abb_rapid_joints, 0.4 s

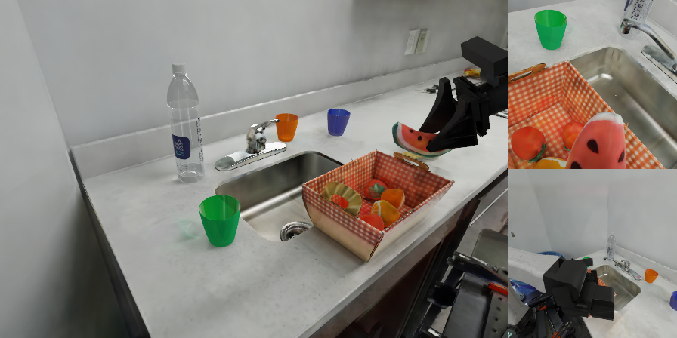R joints -42 94 82 -78 -61 -101, 305 -108 177, 58 65 -49, 79 -59 16, 40. Camera 87 469 418, 69 -51 -50, -59 -81 1
MoveAbsJ [-42.5,94.4,82.1,-78.4,-60.5,-101.2], vmax, fine, tool0;
g_MoveTo 40.0;

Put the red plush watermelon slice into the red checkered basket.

MoveAbsJ [-41.5,90.3,78.9,-81.3,-63.5,-109.0], vmax, fine, tool0;
g_MoveTo 34.5;
